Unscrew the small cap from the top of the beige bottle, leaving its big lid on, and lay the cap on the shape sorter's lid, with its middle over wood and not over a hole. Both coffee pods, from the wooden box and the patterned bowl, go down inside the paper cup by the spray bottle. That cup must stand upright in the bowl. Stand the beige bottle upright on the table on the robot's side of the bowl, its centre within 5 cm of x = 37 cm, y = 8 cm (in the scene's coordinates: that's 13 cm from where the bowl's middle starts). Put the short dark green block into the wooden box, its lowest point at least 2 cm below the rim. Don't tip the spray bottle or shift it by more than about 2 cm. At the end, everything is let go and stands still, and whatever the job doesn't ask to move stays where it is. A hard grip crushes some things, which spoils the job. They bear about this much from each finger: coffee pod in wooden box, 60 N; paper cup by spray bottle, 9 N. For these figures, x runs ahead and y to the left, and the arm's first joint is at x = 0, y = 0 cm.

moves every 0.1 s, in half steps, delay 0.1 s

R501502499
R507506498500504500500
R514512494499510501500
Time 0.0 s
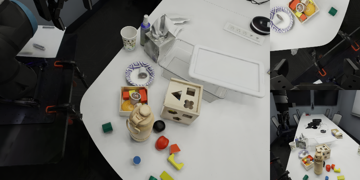C563 R459580345498600499440498420085

R524520492497518503500
R534530487496524504500
R543538486494532503500
R553548484493538504500
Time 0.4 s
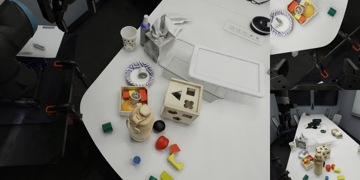C563 R461582344497600498435497424085

R562558481490546505500
R567570481490552505500
R573580480489558506500
R577592482487562505500
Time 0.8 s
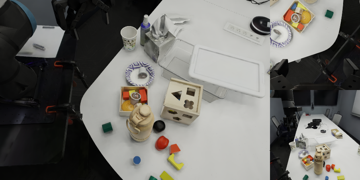C563 R469588342495600495422493438085

R580602484485566505500
R582612486483570503500
R580620487482572502500
R579630492482574502500
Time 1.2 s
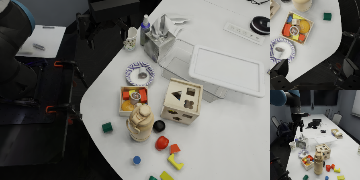C563 R479599340492599491408489461085

R573638495480576501500
R571644497479576499500
R564650502477578498500
R558654505476578497500
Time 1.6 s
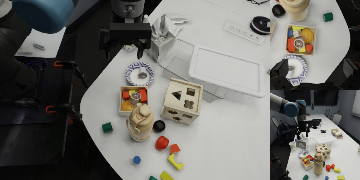C563 R488615339489598486401487493085

R551656507474576495500
R543656510474576492500
R536656511474572492500
R529654513476570491500
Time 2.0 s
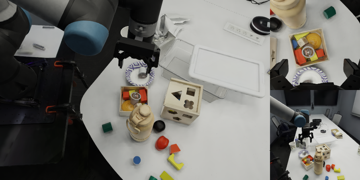C563 R496633339485597480404491526085

R522650515476568491500
R515644516476564491500
R508636515477560490500
R502628515477556490500
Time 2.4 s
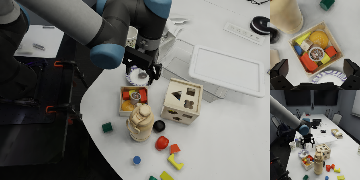C563 R499650341483595475415499553085

R499616516478550488500
R495606514480544489500
R492592512484538491500
R490578510486532492500
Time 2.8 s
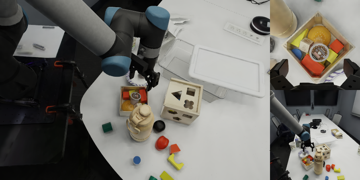C563 R500664342482594470429508570085

R489564509488526495500
R490546507493518496500
R490532505496512499500
R492520503497506500500
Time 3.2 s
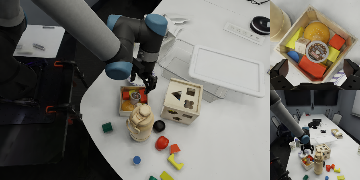C563 R500672343481593468437514577085

R493512502
R493508502
R494506500
R494504500
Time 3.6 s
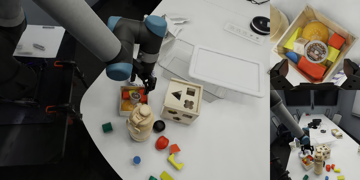C563 R499673344481593468439515578085

R496502502
hold
hold
hold
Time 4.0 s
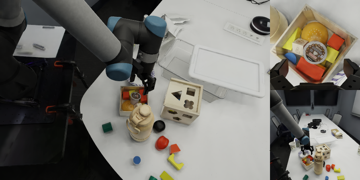C563 R499674344481593467439515578085

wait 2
R501500499500500500473
R501500499500500500473
R501498499500500500473
hold
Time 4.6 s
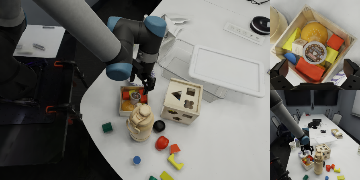C563 R499674344480592467439514578080

R501498499500500500483
hold
hold
hold
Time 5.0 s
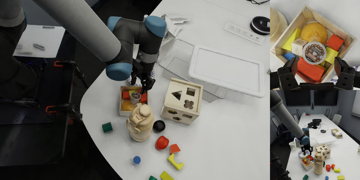C563 R499674344480592467439514578058

R498522490
R489562476499502501500
R483584468
R482576472
R484556479
R488534489
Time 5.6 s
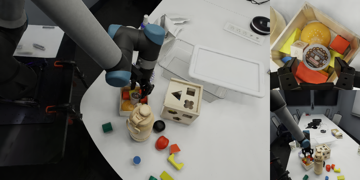C563 R498681341480592467439515578058

R491518495
R494510497
hold
hold
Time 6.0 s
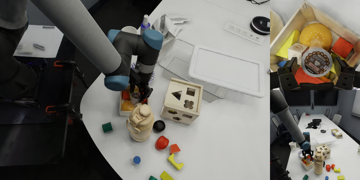C563 R497685339480592467439515578058

R499496504
R499496504
R499496504
R502496504
R502496504
R503496503
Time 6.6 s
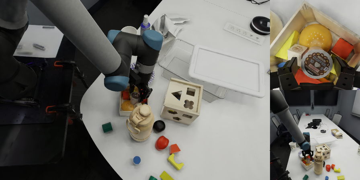C563 R496685339479592467439514578058

R503496503
R504496501
R504496501
R504496501
R504496501
R503496500500500500460
R501498499500500500460
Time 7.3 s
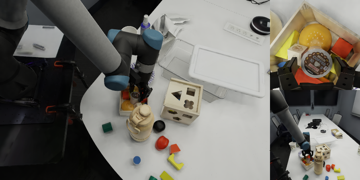C563 R496684340479592467439514578058

R501498499500500500460
hold
R501500499500500500460
R499502499500500500460
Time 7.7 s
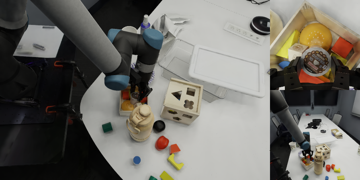C563 R497684340479592467439514578045

R499502499500500500460
R506482505500502500460
R516438521
R525394537
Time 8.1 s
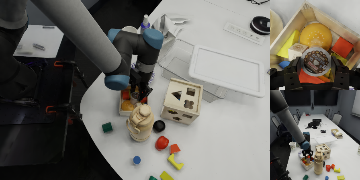C563 R497683340479592467439514578045

R526382543
R520402535
R512434525
R506462514
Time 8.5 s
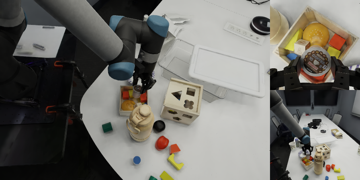C563 R500672344479592467440514579045

R503482508
R502492504
R502496504
hold
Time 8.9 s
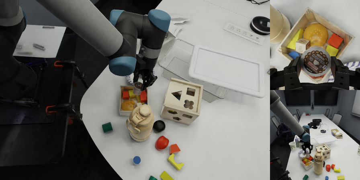C563 R500668345479592467440514579045

hold
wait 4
R504496534504494498490
R511484623517478491490
R509462746533458485490
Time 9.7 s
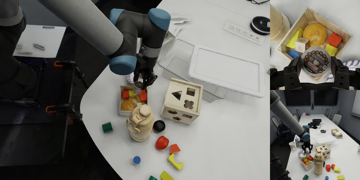C563 R500668347479592468440514578045

R507464730531460485490
R482444822543444483490
R478454750534456487490
R443438811542444487490
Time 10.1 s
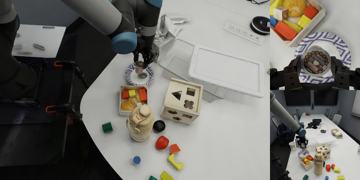C563 R501664375490597478428508569045

R449450737531458490490
R422440763536452490490
R438454693528464493490
R437458671524468495490
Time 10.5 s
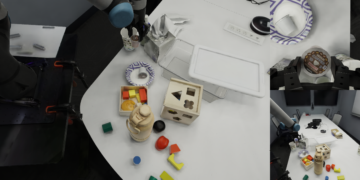C563 R495657407497600491416503554045

R455470613517478497490
R469480572510486498490
R483488539507492498490
R492494520
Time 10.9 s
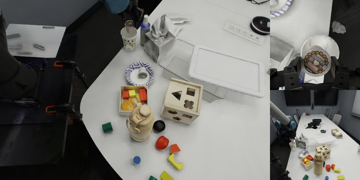C563 R489653423500600499411500545045

R497496509
R499498504
hold
hold
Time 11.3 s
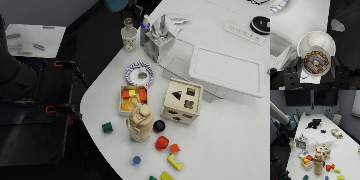C563 R488653425500600500410500544045

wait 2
R500530500
R500584500
R497612500
R496602499
R496576499
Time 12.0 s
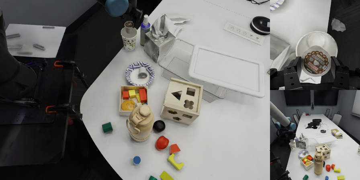C563 R488659425500600501410500544045

R496546499
R496526499
R497514500
R499510499
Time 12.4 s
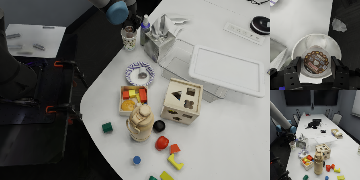C563 R488666425501600501410500544045

R499506499
R499504499
hold
hold
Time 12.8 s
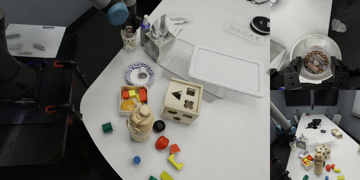C563 R488667425500600501410500544045

hold
R500498500500500500514
R500496500500500500509
R500496500500500500509
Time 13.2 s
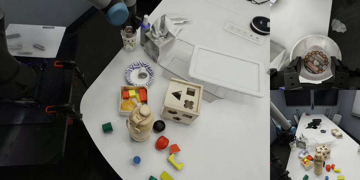C563 R488667425500600500410500544045

R500496500500500500509
R501484501500500500509
R503472500
R503460500
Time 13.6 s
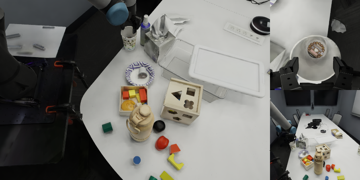C563 R487667425500600500410499544054

R503460500
R503468500
R504478501
R504486501
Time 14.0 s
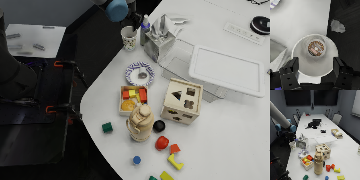C563 R487663425499600500410499544054

R504492501
R504494501
R504496501
R504496501
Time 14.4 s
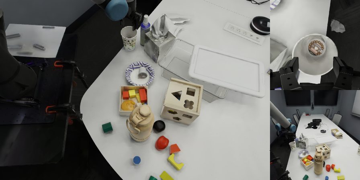C563 R487662425499600500410499544054

hold
hold
hold
hold
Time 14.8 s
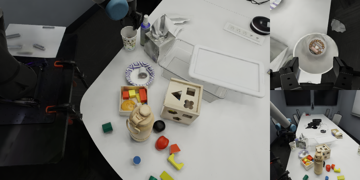C563 R488661425500600500410500544054

hold
R501502493500498500500
R512508476500492500500
R527516451500486500500
R542526419500476500500
R554538389499468501500
R560546362499462501500
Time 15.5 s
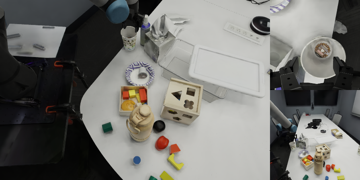C563 R491662420500600501408500539054

R562554342499456501500
R559556328499454501500
R552556324499452501500
R542554329499454501500
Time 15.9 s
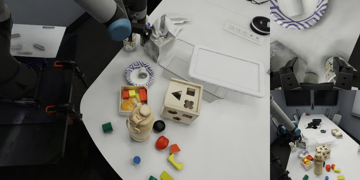C563 R499667402500600500403500522054

R531550343500458500500
R522542368500464500500
R513534400501474501500
R505524436500484503500
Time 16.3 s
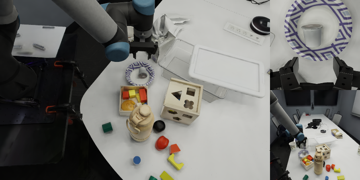C563 R504672383501600500400501504054

R499518463500490503500
R495512482
R494510492
R496508496
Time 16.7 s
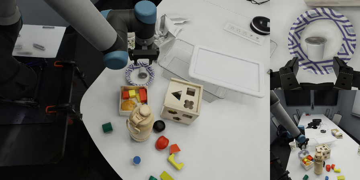C563 R505674378500600500400500499054

R494508497
R496508499
R496506499
hold
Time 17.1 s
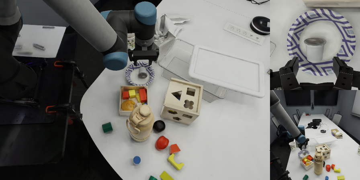C563 R505675377500600500400500498054

hold
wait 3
R504534501
R504602501500504500500
R501636501
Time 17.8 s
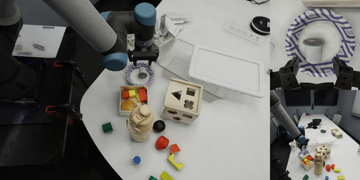C563 R504677377499600500400499499054

R501620501
R500586503
R501548501
R501524501
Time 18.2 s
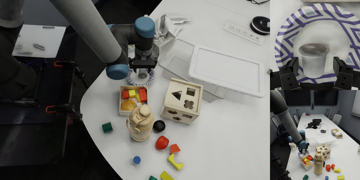C563 R504690377499600500400499500054

R501510501
R501504501
hold
hold
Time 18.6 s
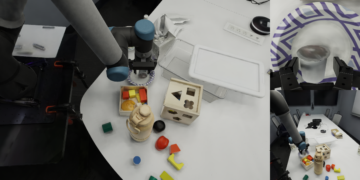C563 R504693377499600500400499500054

hold
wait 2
R500498500500502500460
R500498500500502500460
R500498500500502500460
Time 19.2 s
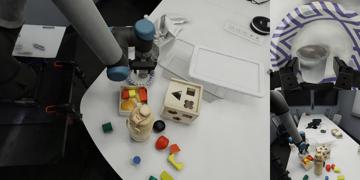C563 R505693377499600500400499500054

hold
R500498500501500499460
R500498500501500499462
R500500500501500499462
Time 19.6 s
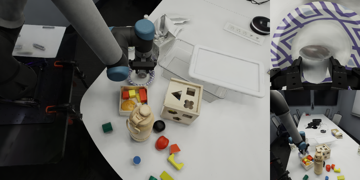C563 R504693377499600500400499501038

R500500500500500500462
hold
R506462500
R510380498
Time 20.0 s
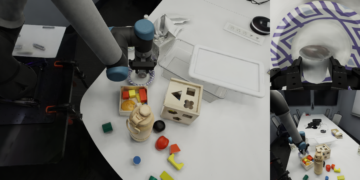C563 R504692377500600500400500501038

R506302500
R499282499
R494324497
R491382497
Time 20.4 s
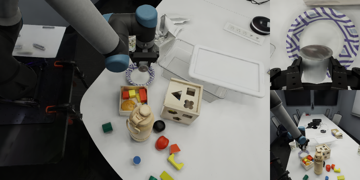C563 R506674377500600500400500501038

R493436499
R496468499
R496488499
hold
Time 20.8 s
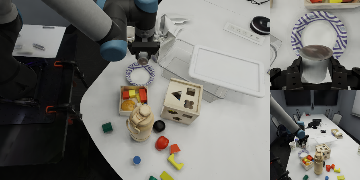C563 R505662377500600500400500501038

R500510500
R503514500
R503514500
R501512501
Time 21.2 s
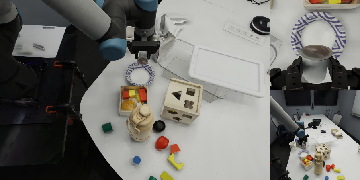C563 R504661377499600500400499501038

R501508501
R501504501
hold
hold
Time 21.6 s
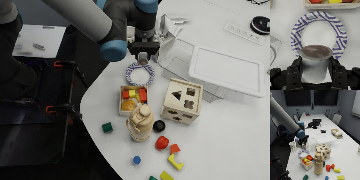C563 R505663377499600500400499501038

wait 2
R497496521
R484496578500504500490
R464494653500508500490
R439492724500512500490
R443494696500510500490
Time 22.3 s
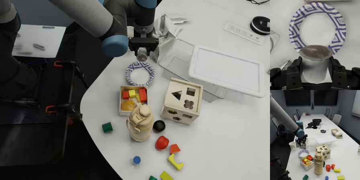C563 R503663385500600500400499503038

R422494719500512500490
R410496711500512500490
R413496684500510500490
R433498634500508500490
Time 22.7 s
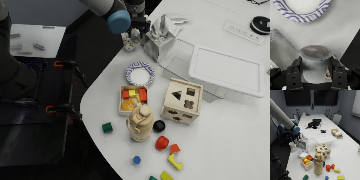C563 R495662411500600500400500507038

R455498584
R473500543
R487500520
R493502507
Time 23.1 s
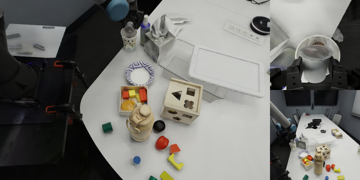C563 R488661424500600500401500510038

R497502503
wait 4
R500510500
R500528500
R500538500
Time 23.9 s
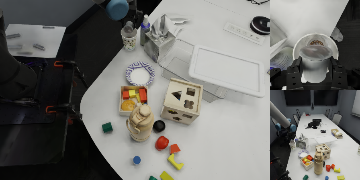C563 R488662425500600500401500510038

R500534500
R499526499
R499516499
R499508499
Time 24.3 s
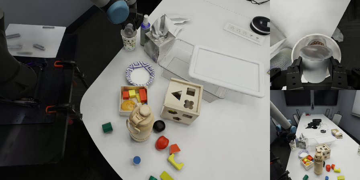C563 R488666425500600500401500510038

R499504499
hold
hold
hold
R499500499500500500540
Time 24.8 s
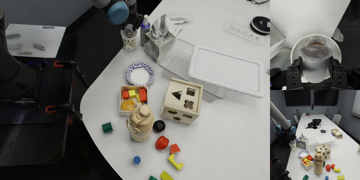C563 R488666425500600500401500510038

R500498500500500500540
R500492497507500498540
R500486494515500498540
R500474489527500498539
